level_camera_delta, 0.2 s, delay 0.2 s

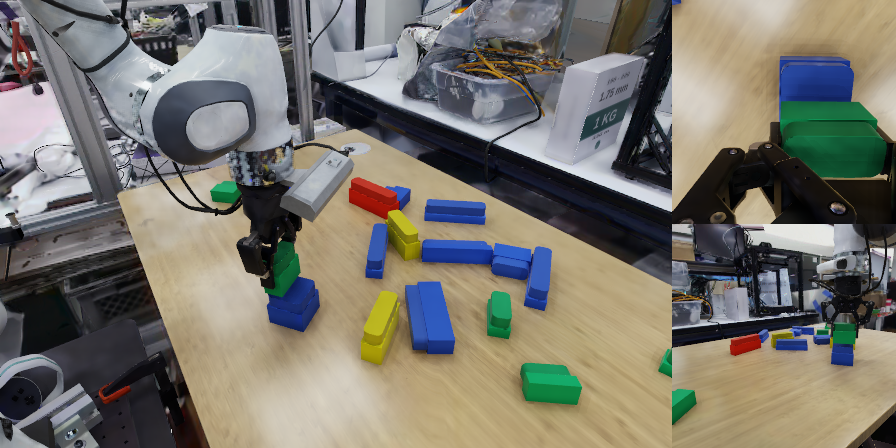R -108 409 502, 1 100 0, -38 1 -92, 63. Camera 503, -3 55 84, 100 5 0

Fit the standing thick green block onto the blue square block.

R501502501500500500460
